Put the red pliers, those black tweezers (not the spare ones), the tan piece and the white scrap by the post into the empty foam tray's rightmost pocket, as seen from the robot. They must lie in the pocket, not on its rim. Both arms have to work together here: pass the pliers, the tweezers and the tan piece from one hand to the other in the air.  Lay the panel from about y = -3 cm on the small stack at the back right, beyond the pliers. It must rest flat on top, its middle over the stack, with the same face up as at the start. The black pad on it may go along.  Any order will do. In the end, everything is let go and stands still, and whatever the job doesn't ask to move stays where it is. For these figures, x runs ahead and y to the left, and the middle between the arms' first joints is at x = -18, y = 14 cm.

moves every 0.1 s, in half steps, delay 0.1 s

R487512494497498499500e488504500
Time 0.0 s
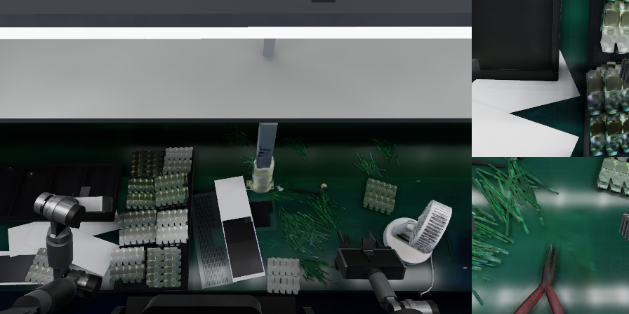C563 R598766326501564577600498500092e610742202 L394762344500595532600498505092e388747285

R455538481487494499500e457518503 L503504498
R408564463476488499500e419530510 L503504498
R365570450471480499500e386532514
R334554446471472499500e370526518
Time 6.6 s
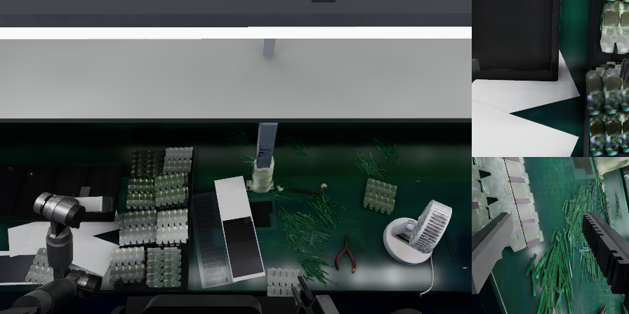C563 R550778286469547583522419554045e638723198 L394762344500595532600498504092e388747285

R478498443512466493500e545468519
R482500445510468494500e538470516
R485500450507474493500e530474514
R490500461504482495500e521482511
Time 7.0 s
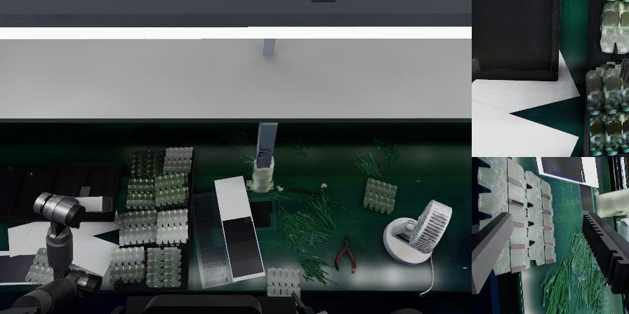C563 R546778275453543577505414551045e646717202 L394762344500595532600498504092e388747285

R495500477502490499500e513488506
R500502493e507494503
hold
hold
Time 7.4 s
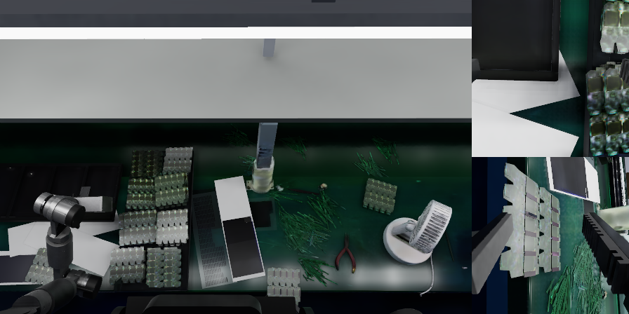C563 R545778272449542575503414550045e648715203 L394762344500595532600498504092e388747285

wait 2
R500512500
R500524500
R501528502
R501528502e482500478
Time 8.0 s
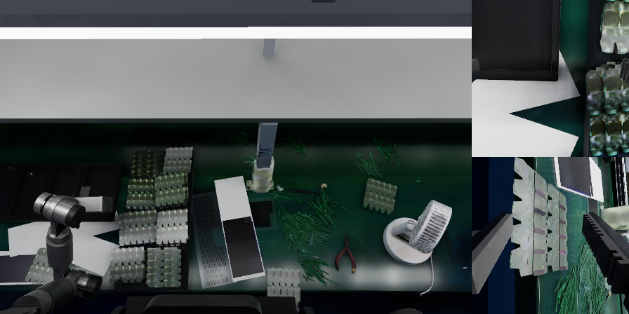C563 R546782272450542575503414550045e647716202 L394762344500595532600498504092e388747285

R501526502e479498473
R499516498
R499516506
R499524510
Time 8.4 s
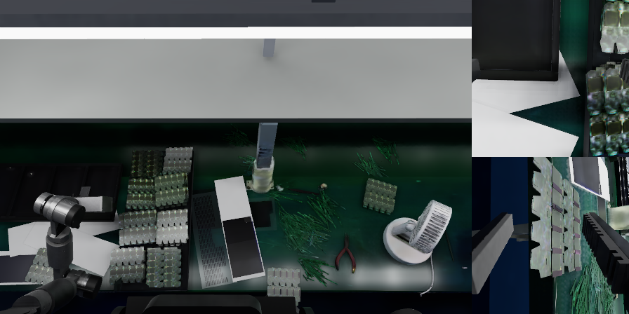C563 R545787272449542575502414550045e644717200 L394762344500595532600498504092e388747285

R498514508e485504488
R495506515e485502483
R494508520
R495508526
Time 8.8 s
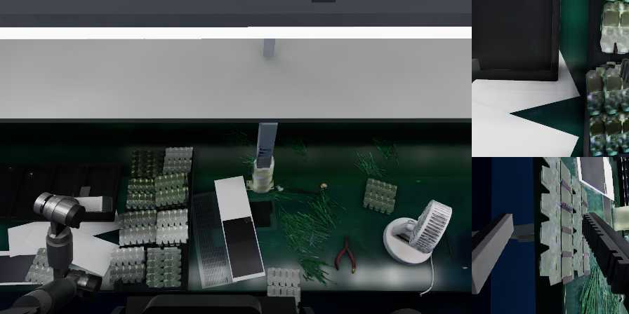C563 R544789275449543575503414551045e641719199 L394762344500595532600498504092e388747285

R495508526
R494508528
R494508528
R496504519
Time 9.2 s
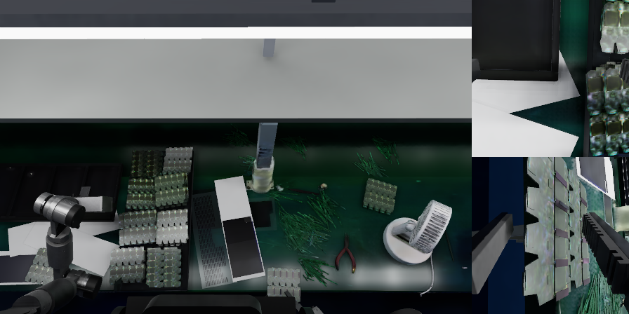C563 R543791281449542575503414550045e640721199 L394762344500595532600498504092e388747285

R499490510498500501491
R500476504498500501491
R500472504501500502495
R501484502
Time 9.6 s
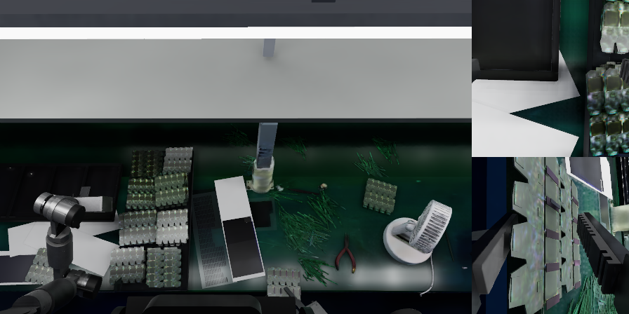C563 R543787283449542575503414550037e639721198 L394762344500595532600498504092e388747285

R501484502500500500488
R501476502499500498488
R501474502500500500493
R499476503500500500483
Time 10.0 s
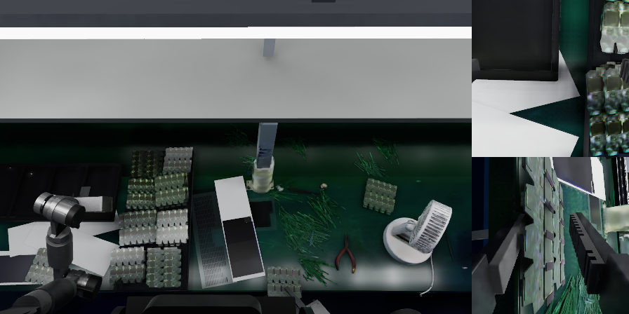C563 R543783284449542575503414550027e640719198 L394762344500595532600498504092e388747285

R499474503500500500484
R501474502498502501492
R501482502500500500486
R500486500500500500487
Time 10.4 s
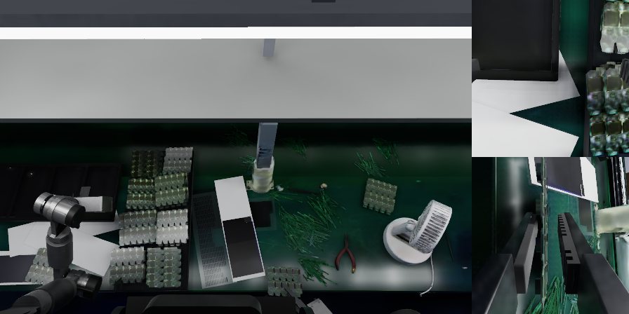C563 R543778284449542575503414550005e641717197 L394762344500595532600498504092e388747285

R502480499
R502474499
R500472500
R500472500
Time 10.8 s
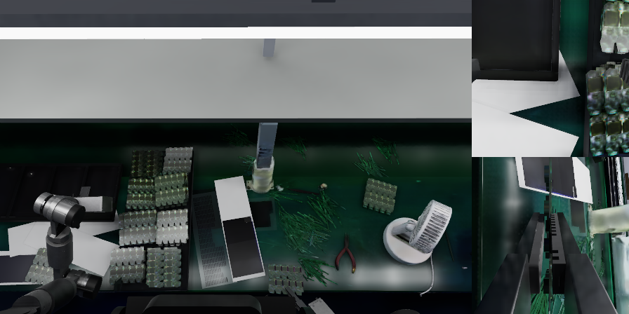C563 R543773284449542575503414550005e643715197 L394762344500595532600498504092e388747285

R500472500
R500472500
R501482502
R503494501e497492492
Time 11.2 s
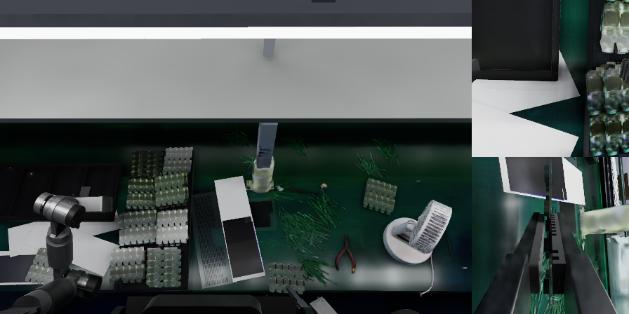C563 R543767284449542575503414550005e644713197 L394762344500595532600498504092e388747285

R502498499e496494490
hold
hold
hold
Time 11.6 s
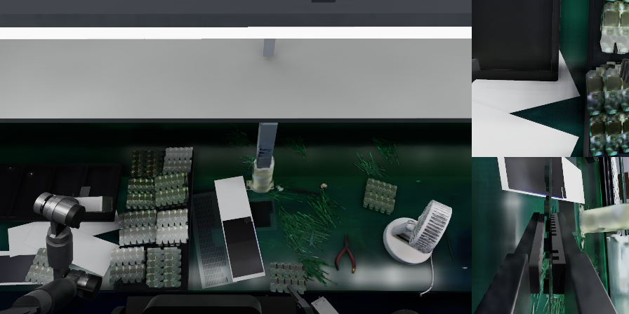C563 R543767284449542575503414551005e643713197 L394762344500595532600498504092e388747285

R510506515501504497496e497508502
R540522557505514492496e491524508
R584536612510528486496e484546519
R626540657513540483496e477564531
R662530684513550483496e470576542
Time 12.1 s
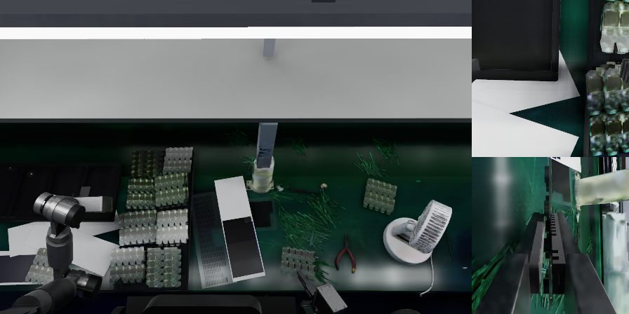C563 R559774305468541585504411545005e640721201 L394762344500595532600498504092e388747285

R689514693510558486496e465584557
R700498684507564496496e462584571
R696482663504562507496e461580581
R679474636502556515496e462568583
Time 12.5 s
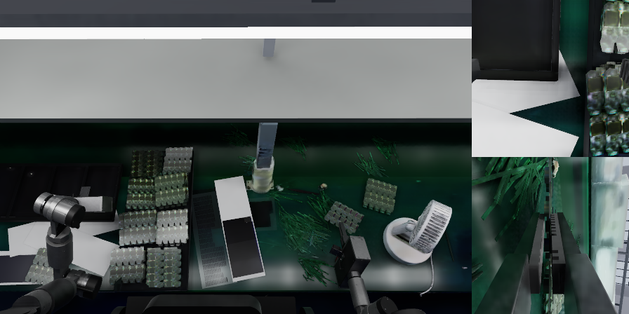C563 R601775344511538592517408536005e633737214 L394762344500595532600498504092e388747285

R651474606501550521496e465558583
R614476580500540523496e469544576
R575482557501526521496e476530560
R542488533501514513496e486516535
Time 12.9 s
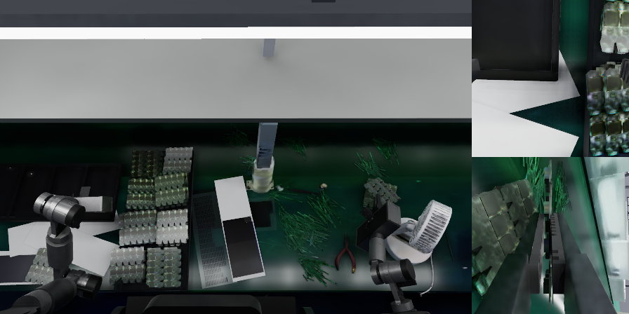C563 R627770362532540586539412527005e627747227 L394762344500595532600498504092e388747285

R515496512499506506496e495506515
hold
hold
hold
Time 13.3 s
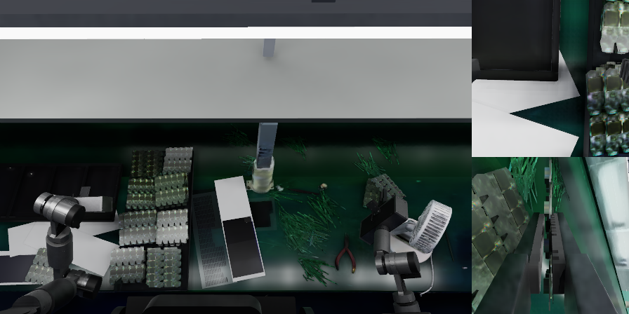C563 R629771363533542584542413527005e626749231 L394762344500595532600498504092e388747285

hold
R498510497
R495522492
R496516493
R498510497
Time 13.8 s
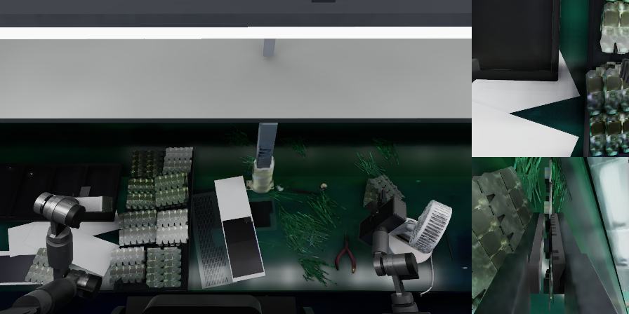C563 R629773362533542584542413527005e625749230 L394762344500595532600498504092e388747285

R500508500
R500504500501500502540
R500502500500500500540
R500500500500500500532
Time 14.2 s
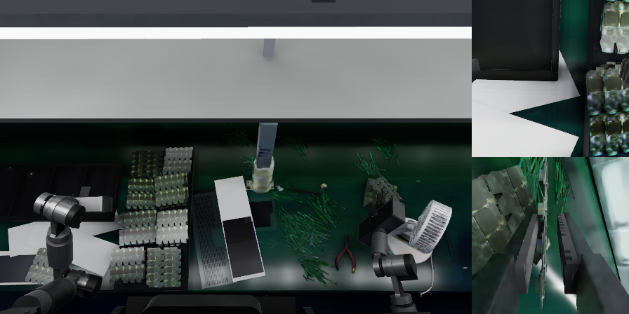C563 R628774362533542585542413527026e624749229 L394762344500595532600498504092e388747285

R500500500500500500519
R500500500500500500506
hold
hold
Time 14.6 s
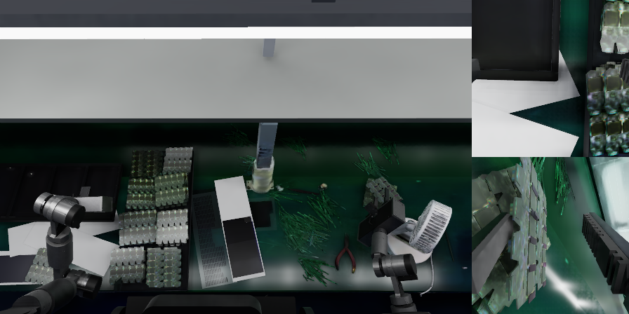C563 R629774362533542585542413527044e624749229 L394762344500595532600498504092e388747285

hold
R491506494500500500525
R482512490500500500525
R486510492500500500516
R486504492
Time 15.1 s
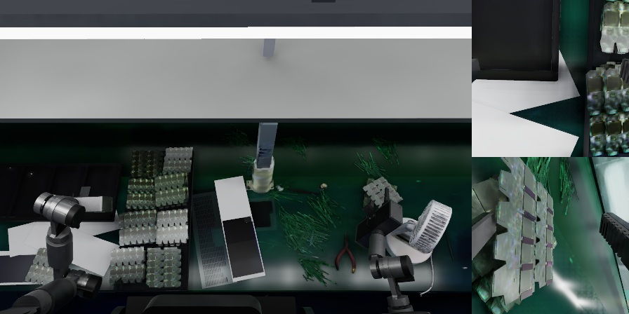C563 R627776361533542584542413527069e622750228 L394762344500595532600498504092e388747285

R482500490
R481500488
R484502489
R489490493500500500462
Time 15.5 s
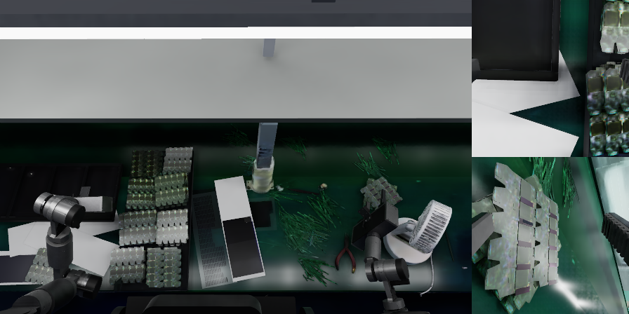C563 R623775359533542585542413526069e620750226 L394762344500595532600498504092e388747285

R492478495500500500462
R495472496500500500472
R495472496500500500485
R493474497500500500495
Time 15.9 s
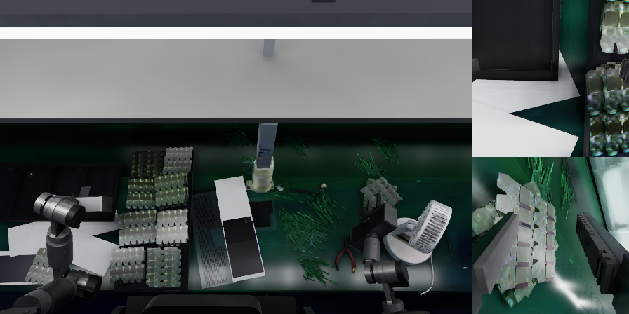C563 R621771358533542584543414527035e620750226 L394762344500595532600498504092e388747285

R496478498
R499490498
hold
hold
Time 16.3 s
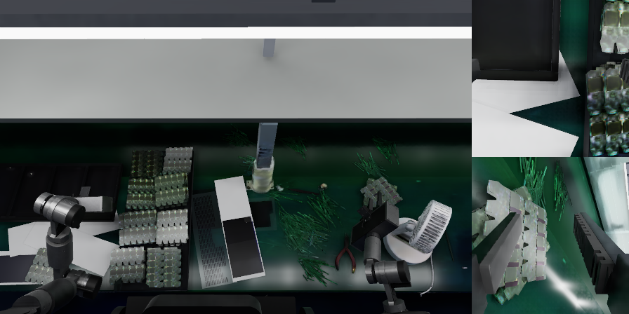C563 R620768358533542585543413526033e620750227 L394762344500595532600498504092e388747285

hold
R500500500499502503500e501500502
R502504496498506508500e499502506
R505510490496510517500e497504507
R507516484494516525500e496504512
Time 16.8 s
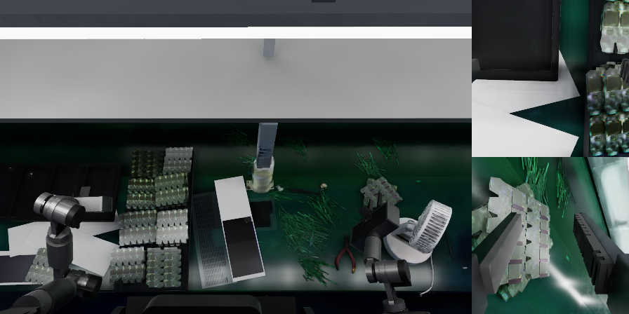C563 R621769356534545582548416526033e620751228 L394762344500595532600498504092e388747285

R504522476493522530500e493508519
R500524469489526535500e491508524
R492526465487528539500e490510530
R484528458486530542500e489510531
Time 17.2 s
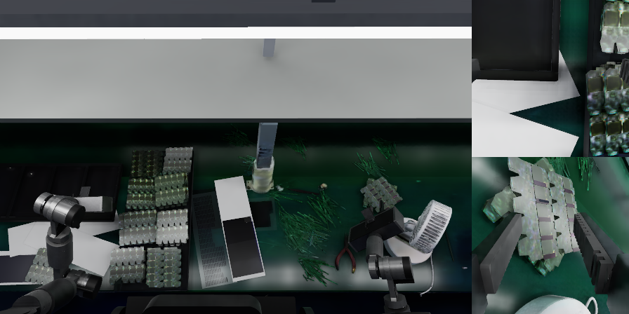C563 R622774350535560572572434520033e618752232 L394762344500595532600498504092e388747285

R474528450484530543500e489510531
R465526444482530542500e488508533
R457522439480530543500e486508535
R451518436479528542500e486508535
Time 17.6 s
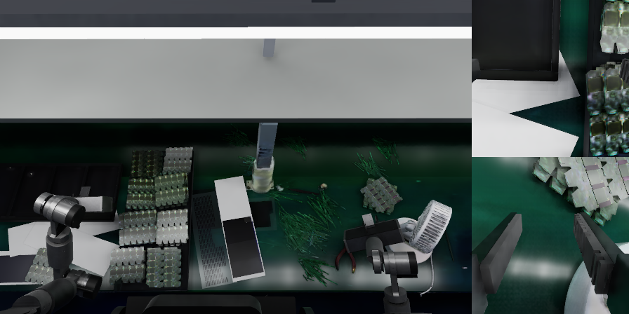C563 R615780338527579555592462508033e616754239 L394762344500595532600498504092e388747285

R448512431478526537500e488506533
R447506430478524533500e488504533
R449502430477520528500e490504532
R454496434478518525500e490502532
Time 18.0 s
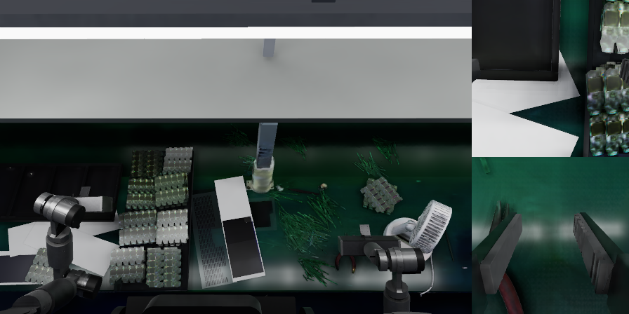C563 R605782323515592537599487494033e613755245 L394762344500595532600498504092e388747285

R459494438480516522500e490502530
R466492446482512516500e491502524
R474492455484510512500e493500523
R482492467489506509500e495500515
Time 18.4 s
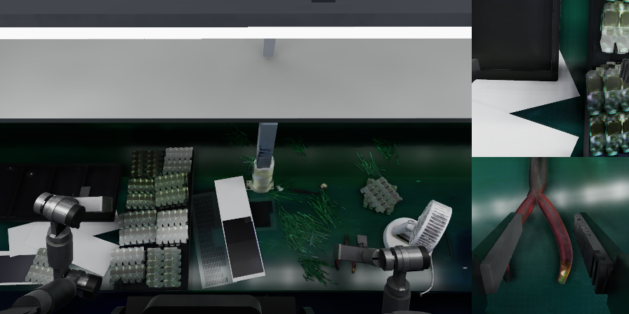C563 R598781312505597523599498485033e612756250 L394762344500595532600498504092e388747285

R490496480493502504500e497500507
R496498493e498500504
hold
hold
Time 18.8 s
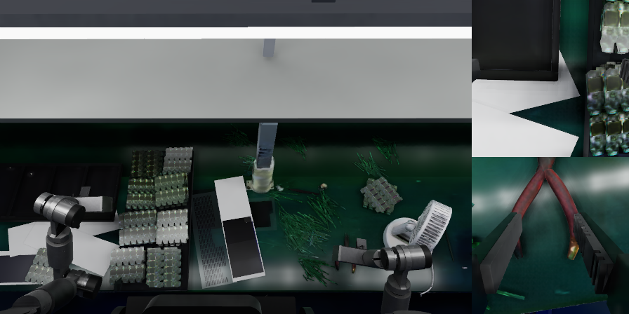C563 R596780310504598521599500484033e611756252 L394762344500595532600498504092e388747285

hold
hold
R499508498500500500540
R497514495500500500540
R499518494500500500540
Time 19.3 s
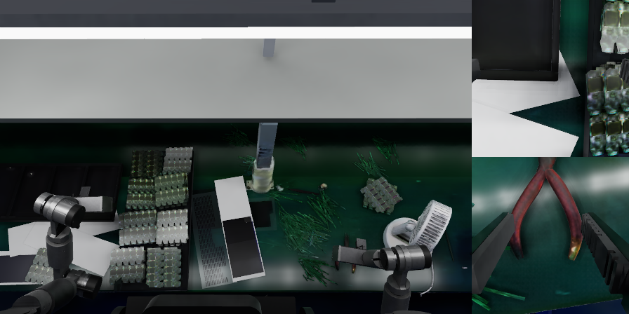C563 R596781309504598521599500484056e611756250 L394762344500595532600498504092e388747285

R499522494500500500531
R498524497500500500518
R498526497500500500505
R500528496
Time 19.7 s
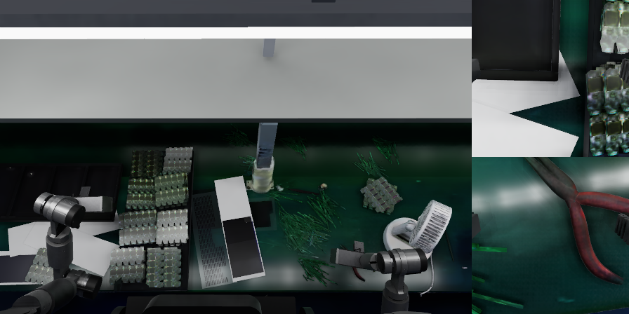C563 R596786309504598521599500484087e611756244 L394762344500595532600498504092e388747285

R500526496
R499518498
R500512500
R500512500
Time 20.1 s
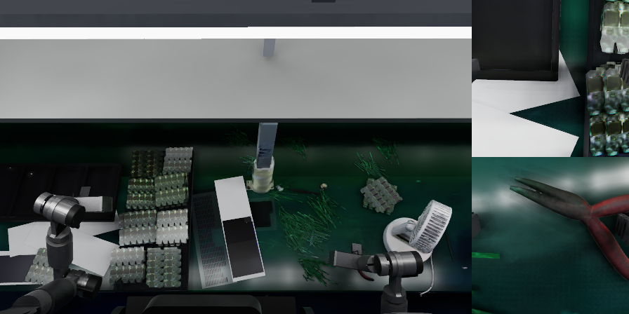C563 R596790308504598521599500484087e611756240 L394762344500595532600498504092e388747285

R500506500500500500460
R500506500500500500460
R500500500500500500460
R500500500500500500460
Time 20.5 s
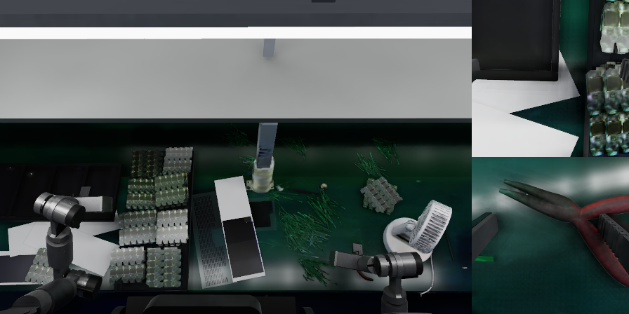C563 R597789308506597522599498483051e611756240 L394762344500595532600498504092e388747285

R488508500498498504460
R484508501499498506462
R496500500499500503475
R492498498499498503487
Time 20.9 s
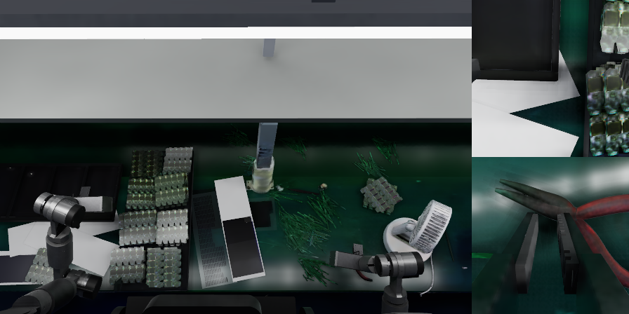C563 R596790308504598521599499483000e611756240 L394762344500595532600498504092e388747285

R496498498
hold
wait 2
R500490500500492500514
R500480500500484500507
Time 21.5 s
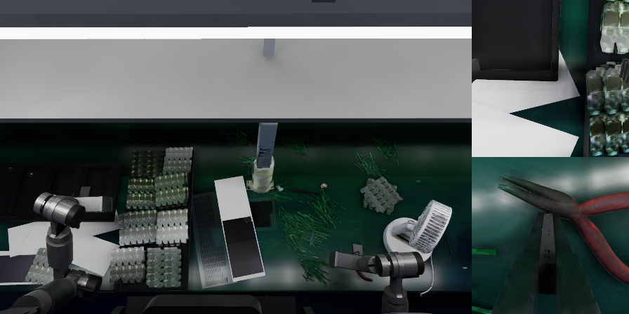C563 R595789307503598520599500486005e612755240 L394762344500595532600498504092e388747285

R505478497502474499505
R508480495502468499500
R513486490500466500505
R513492487500464500500
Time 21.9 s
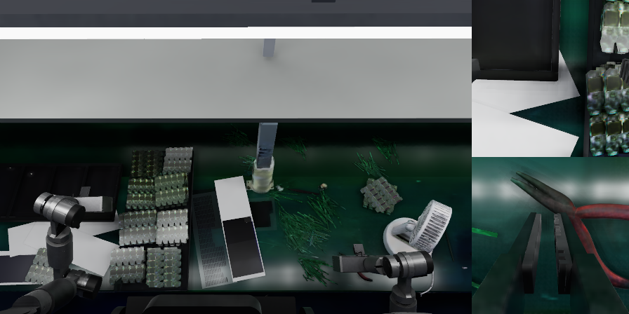C563 R597785306498598521600500508010e618753241 L394762344500595532600498504092e388747285

R515496486500466500505
R515496486500466500500
R515496486500466500500
R515496486500466500500
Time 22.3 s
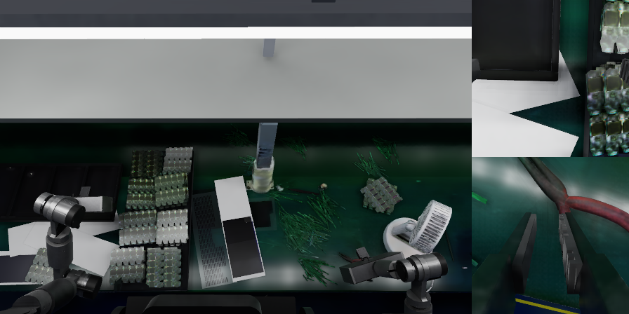C563 R600783303492598520593500538015e626749236 L394762344500595532600498504092e388747285

R513496487500466500506
R513496487499470498506
R509498492499480498500
R509498492500482500500
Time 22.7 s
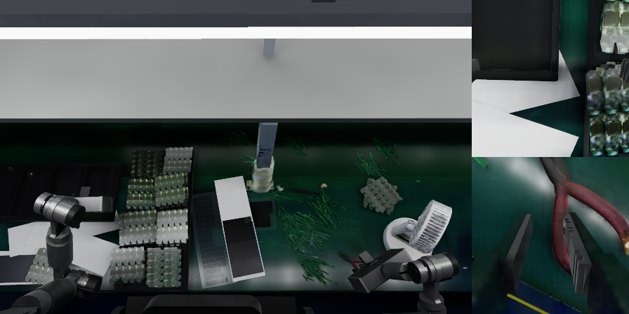C563 R602783301489598518584499554020e632745234 L394762344500595532600498504092e388747285

R509498492500478500500
R509498492500478500500
R506498494500488500500
R506498494500490500505
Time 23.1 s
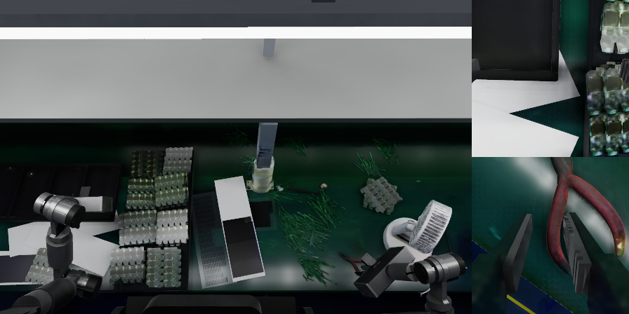C563 R603782299487598516576500565020e635742232 L394762344500595532600498504092e388747285

R506498494500484500505
R506498494500484500500
R507498496500486500500
R505500497500488500500
